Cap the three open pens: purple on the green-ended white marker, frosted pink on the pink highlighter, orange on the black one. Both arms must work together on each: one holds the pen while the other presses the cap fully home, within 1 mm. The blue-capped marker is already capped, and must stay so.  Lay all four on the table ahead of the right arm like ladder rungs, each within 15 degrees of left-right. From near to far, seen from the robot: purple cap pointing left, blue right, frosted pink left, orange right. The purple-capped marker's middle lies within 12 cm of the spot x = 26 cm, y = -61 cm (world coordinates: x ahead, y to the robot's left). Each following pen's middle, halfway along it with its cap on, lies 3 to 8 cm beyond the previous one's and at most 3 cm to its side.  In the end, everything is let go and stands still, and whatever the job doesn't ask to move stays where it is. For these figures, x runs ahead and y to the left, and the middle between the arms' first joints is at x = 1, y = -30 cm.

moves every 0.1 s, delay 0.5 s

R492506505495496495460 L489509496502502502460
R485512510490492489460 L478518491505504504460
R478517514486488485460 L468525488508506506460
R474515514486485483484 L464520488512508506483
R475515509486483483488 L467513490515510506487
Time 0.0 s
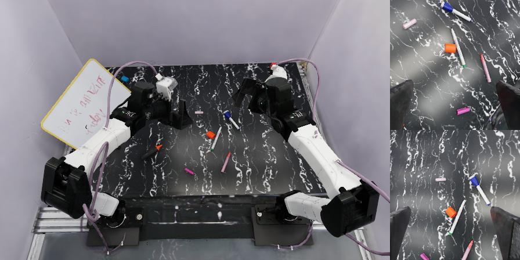C560 R546679387476547585592538505104 L489692377571550550570462440105

R476516506486483482500 L469513490516511506500
R477520504485482482500 L470517489516512506500
R478523501484482482500 L470519489515512506500
R479526499484481482500 L471520490515512506500
R480527497484481483500 L472520490516513506500
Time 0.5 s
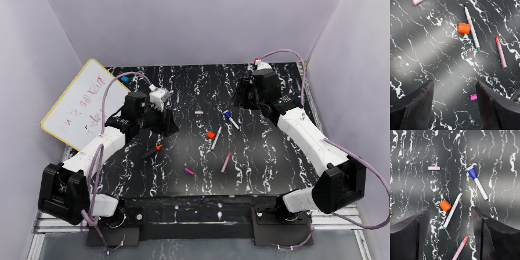C560 R539687392476564573596525510051 L477703372567555549572467438050

R481529495484480483500 L473521490516513506500
R481529493484480484500 L474522490515513506500
R482531491484480484500 L475523491515513505500
R483532489483479484500 L477524492515513505500
R485534486483479485500 L481528493514512504500
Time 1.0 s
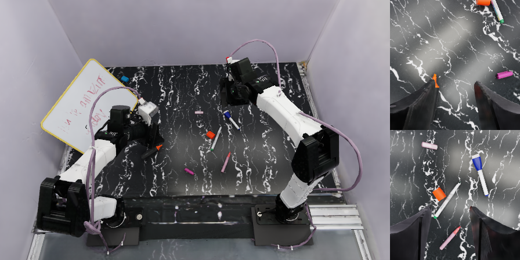C560 R531696395477580555596511524051 L465713368566556549570479431050

R486535485482479485500 L485532494512511504500
R489536482482480486500 L493522498510510502500
R491533482483481487500 L498508502509508501500
R495525483486484490500 L502495506509507499500
R498520484489487492500 L503492505507505498500
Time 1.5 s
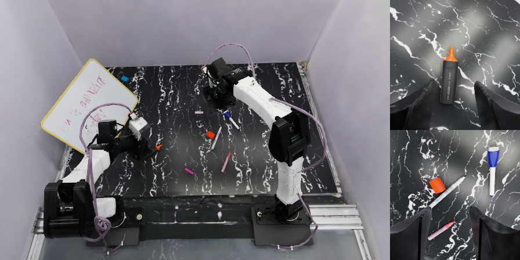C560 R521711395484594531588499547051 L452727362565557550565493424050

R499514488492490495500 L503494503505504498500
R499512490493492496500 L503495502503503498500
R498511492494493497500 L503496501503503498500
R497510493495494497500 L502497500
R497507494496494497500
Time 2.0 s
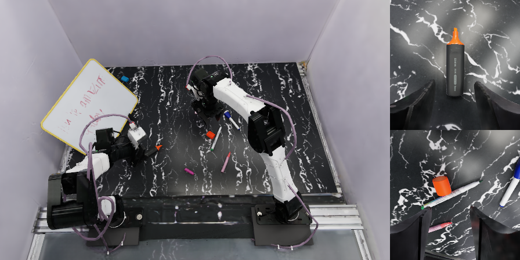C560 R517725391494599512578497562051 L449733361566557549561498421050

R497505494496495498500
R497505495496495498500
R498505495496496498500
R499505495496496498500
R499502495497497498500
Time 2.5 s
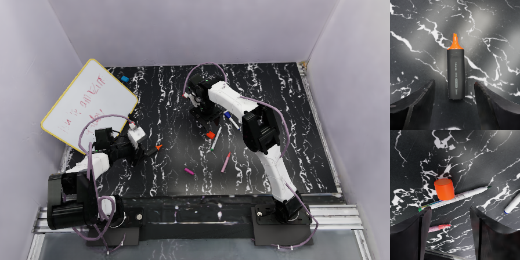C560 R517731389498600505573498568051 L450732362569553549558501419050

R499499495498497499500
R499497496498497499500
R499497496498498499500
R500497496498498499500
R499497496
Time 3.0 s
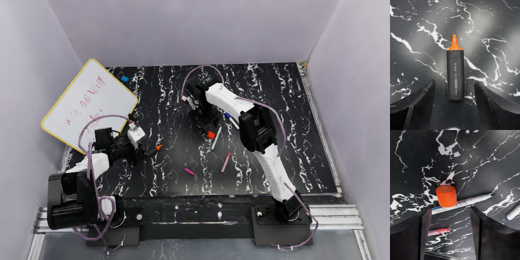C560 R516735388499600503571499570051 L450732362569553549558501418050

R499497497
R500498497
R500500498
R501501498
hold
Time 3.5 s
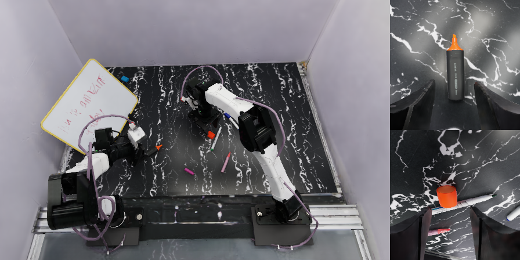C560 R516735388500600502570499571051 L450732362569553549558501418050

hold
hold
hold
R500508500500498500500 L500508499499499500500
R500514499500496500500 L500514498499498501500
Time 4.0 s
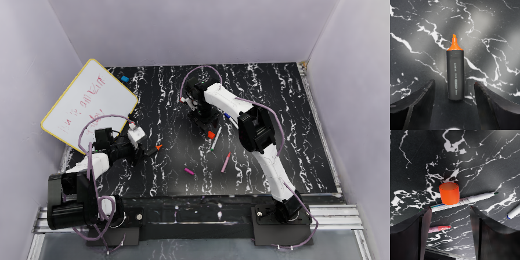C560 R516734387500600501569499572051 L450732362569553549558501418050

R501518498500496499500 L500517498
R501520498499497499500 L500516500
R499518500 L500511504
R499517501 L500509505
R500515501 L500508505
R500515500 L500508504
R500515500 L500508504
R500514500 L500507504
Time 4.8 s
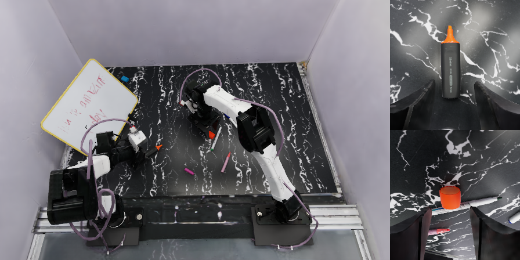C560 R516738386501600499567500574051 L450737360568554549559499419050

R501512499 L500505504
R500509500 L500503503
R501508500 L500502502
R501507500 L500503501
R501506499 L500503501
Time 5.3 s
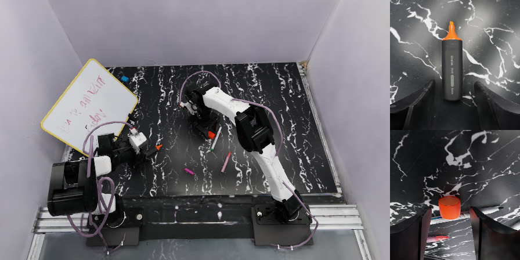C560 R516741386501600500567500574051 L450740360568554549559500419050

R501505499 L501503500
R501504499 L500503500
R501503500 L500503499
R501503500 L500502499
R500503499 L500503498
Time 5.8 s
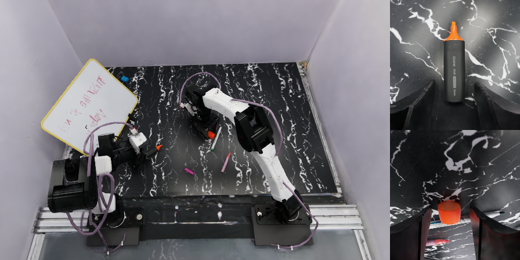C560 R516743387501600500567500574051 L450741361568553550559501419050

R500503499 L500503498
R500503499 L500502498
R500503499 L499502497
R500503499 L499502497
R500503499 L499503497
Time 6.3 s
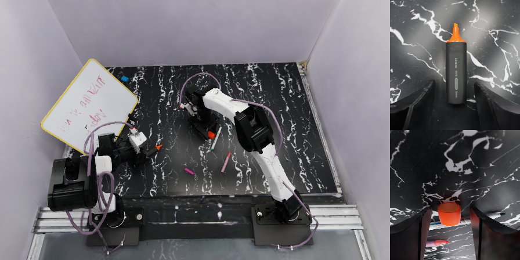C560 R516743386501600500567500575050 L450740362568553551559501420050

R500503499 L499502497
R500503499500500500460 L499502498498499500460
R500503500500500500460 L499502497498499500460
R500502500500500500461 L499502499499499501461
R499499499500499500477 L499502499499499501475
R499499499500499500477 L499502499499499501475
R500499499500500500477 L499502499499499501475
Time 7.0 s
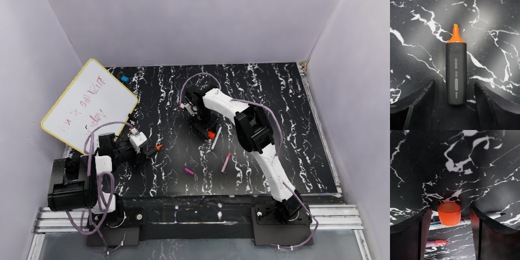C560 R516743386501600500567500575045 L450741362568553551559501419044

R500489500 L499492500
R500479501 L499482501
R503469500500507501490 L503473504500500502490
R506458501501514503490 L508466509501502502490
R509457501501522504490 L517463518504505503490
R511455501502527506490 L523461524506505504490
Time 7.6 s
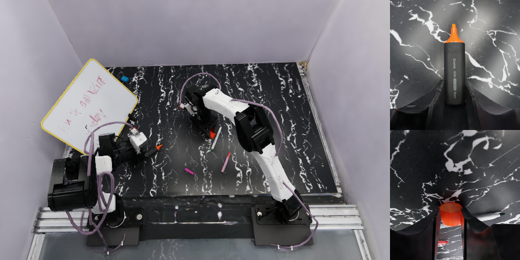C560 R516743387501600500567499575025 L450741362568553550559501419025

R513454504503530507490 L527465525508505504490
R514456503503532507490 L529466525509504503490
R513462501503532507490 L531466525510502502490
R512467499502532506490 L533464527512502500490
R511469499502532506490 L536463526513501499490
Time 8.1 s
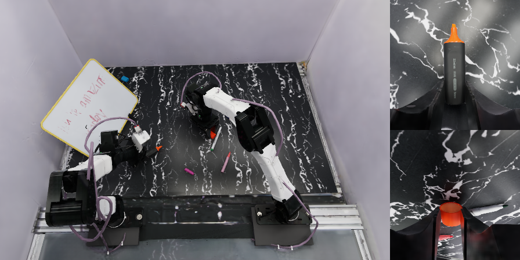C560 R517739386500600498574501567025 L452736360564562546558502418025

R508469503504532507490 L538463526513501497490
R508469504505532508490 L541461526514500496490
R508469505505532508490 L544459527515500494490
R507469506505532508490 L547458525516500493490
R507470507505532508490 L549458524516500492490
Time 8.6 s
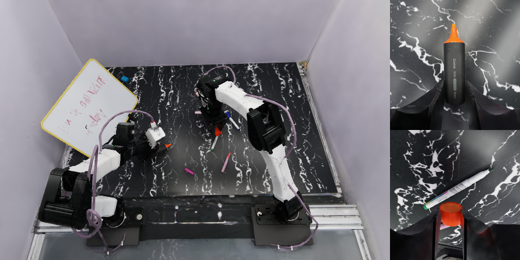C560 R523732384496600499592504539025 L462733362560568543552509415025

R507472506505532508490 L551457522516500490490
R507473505505532508490 L553456521516499489490
R507473506505533507490 L555455519515499487490
R506472507506533507490 L558454517515499486490
R506473507506533507490 L559453516514499485490
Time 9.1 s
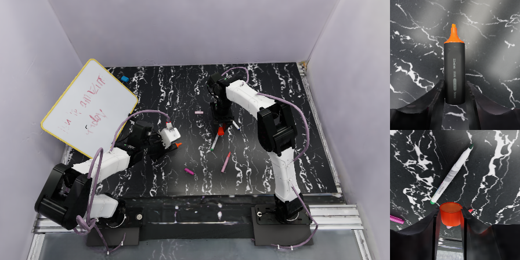C560 R527728384492600502599508506025 L474730361557569545548516414025

R506474506505532507490 L560453515514499484490
R504476507505525506490 L549456517512499484490
R504477508505523506490 L547459520511499484490
R503479507505522506490 L545461521509499484490
R504479505505522506490 L547461521509499484490
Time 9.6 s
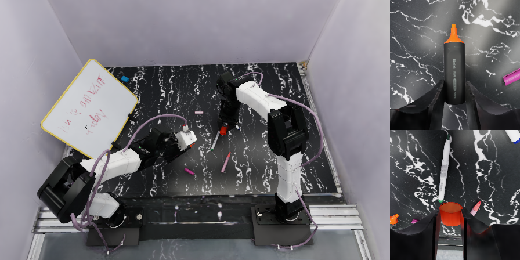C560 R530725382489599505596512476025 L487727360557566548546523414025

R505477505505525506490 L541461518509501484490
R505476506506528506490 L534461516508501485490
R504476505505530506490 L527462516508501485490
R504478504505532506490 L526462515507501486490
R501480504505528505490 L525464514507501486490
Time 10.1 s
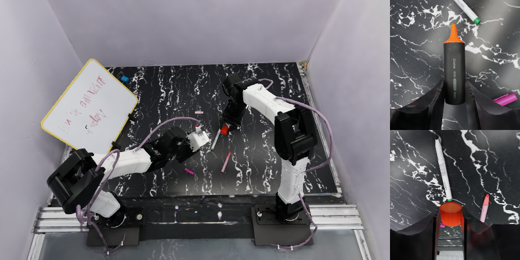C560 R532723381488599509586515451025 L498726361557563552547527416025

R500482504505523504490 L525464514507502486490
R497483504506519503490 L523467512506502487490
R495484504506516502490 L517476509505502490490
R495485502506515502490 L512485504503502493490
R495484503505512502490 L506493500502502496490
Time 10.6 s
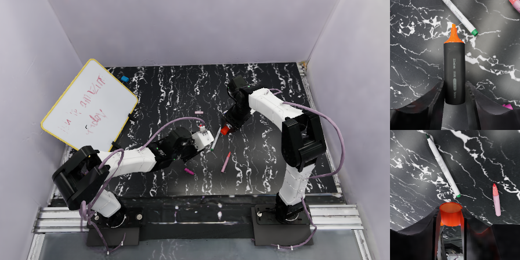C560 R532721379486598513570519431025 L501725362558562553548527416025

R498484505505510502490 L503498499
R501484507505508501490
R502484507505506500490 L499502499
R502485506505504500490 L498503499
R502485505505504500490 L497503499
